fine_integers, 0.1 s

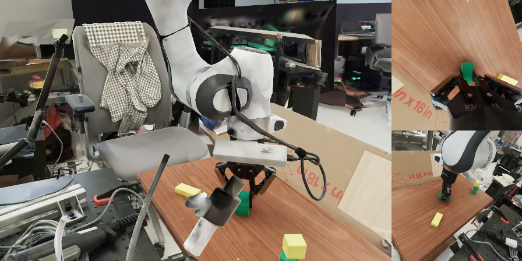R 570 50 19, 0 0 -100, -84 55 0, 29. Camera 197 -553 479, 36 85 -38, 92 -39 0
56972,4999,1852,14915,-27618,-34,2940

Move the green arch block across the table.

56882,4912,2627,14915,-27603,-29,0
